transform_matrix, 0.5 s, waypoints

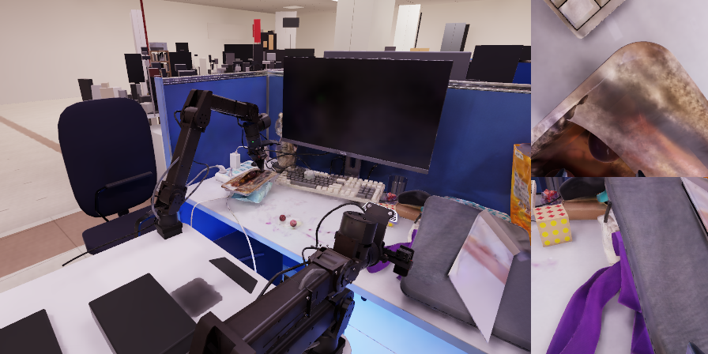R 244 -293 138, 96 3 -27, 3 -100 0, 88. L 436 333 101, 19 -11 -98, -44 -90 1, 35. Camera -362 -522 554, 64 66 -39, 72 -70 0
right matrix: 0.266 0.028 0.964 0.244 0.006 -1.000 0.028 -0.293 0.964 -0.002 -0.266 0.138; gripper: 0.088
left matrix: 0.876 -0.444 0.190 0.436 -0.431 -0.896 -0.107 0.333 0.218 0.011 -0.976 0.101; gripper: 0.035

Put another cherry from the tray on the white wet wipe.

right matrix: 0.265 0.029 0.964 0.244 0.006 -1.000 0.028 -0.293 0.964 -0.001 -0.265 0.138
left matrix: 0.873 -0.445 0.199 0.441 -0.432 -0.896 -0.107 0.330 0.225 0.007 -0.974 0.066; gripper: 0.036
